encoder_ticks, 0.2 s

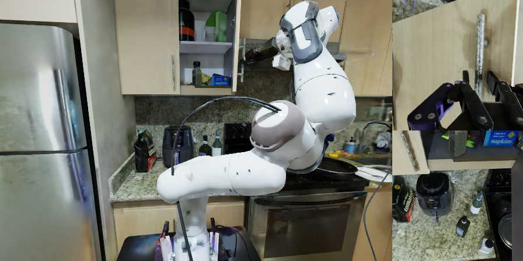R joints 43 -70 -43 -90 0 98 -43, 286 -292 734, 78 57 -26, -59 81 0, 34. Camera -510 38 540, 98 -11 -18, -11 -99 0
2532,1254,1557,1028,2045,3168,1563,34

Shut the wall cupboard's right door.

2536,1254,1554,1024,2047,3178,1563,0
